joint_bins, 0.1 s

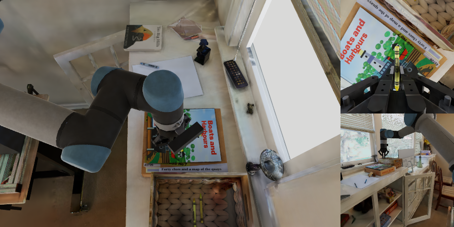R joints -203 -41 49 -101 -88 32, 813 -188 164, 7 2 -100, -82 -57 -6, 7. Camera 796 -423 800, 2 45 -89, 100 -6 -1

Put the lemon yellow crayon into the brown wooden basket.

122 132 120 128 130 144 0
